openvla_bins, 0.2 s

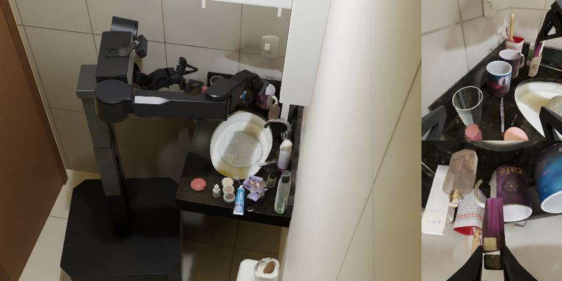R 225 -226 2295, 41 16 90, -77 -47 43, 19. L -56 -284 2336, 94 -7 33, 28 72 -64, 95. Base. Camera 1755, 0 -66 -75

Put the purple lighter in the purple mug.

128 128 128 128 128 128 26 128 128 128 128 128 128 242 135 125 132
